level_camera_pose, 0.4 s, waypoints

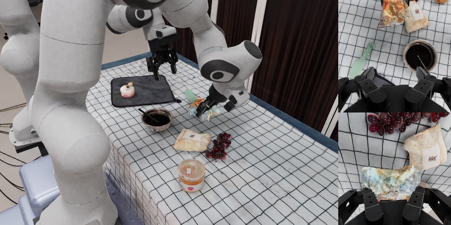R 135 596 839, -32 89 32, -72 -1 -70, 59. L -12 525 989, 24 94 -26, -71 -1 -70, 85. Camera 701, 0 58 81, 100 0 0
R534649460468589532428499430059 L497631497524594474429499430085

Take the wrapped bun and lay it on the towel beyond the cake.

R524646475473589536419500441059 L514632488526589463419500442085
